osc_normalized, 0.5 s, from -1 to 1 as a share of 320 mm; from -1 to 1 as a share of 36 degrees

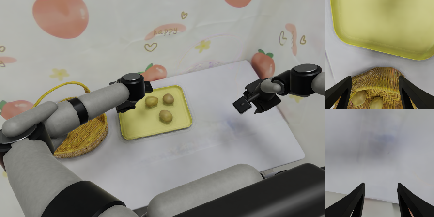R 255 -349 158, 1 -1 -100, 98 17 1, 43. L 446 96 120, 15 20 -97, -99 -5 -16, 60. Camera 23 76 822, 44 -16 -88, -33 -94 0

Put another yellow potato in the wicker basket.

[0.000, 0.000, 0.000, 0.000, 0.000, 0.000, 0.00, 0.071, -0.333, -0.038, -0.120, 0.180, -0.029, -0.37]
